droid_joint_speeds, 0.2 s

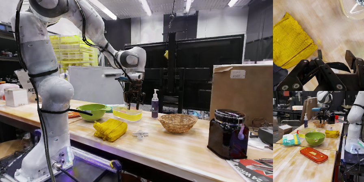R joints -18 -16 -15 -145 -4 124 97, 337 -220 122, -9 8 -99, 79 -60 -12, 52. Camera -396 -593 340, 89 43 -14, 43 -90 0

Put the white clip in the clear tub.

[-0.23, -0.18, -0.08, -0.17, -0.10, 0.08, 0.27, 0.41]
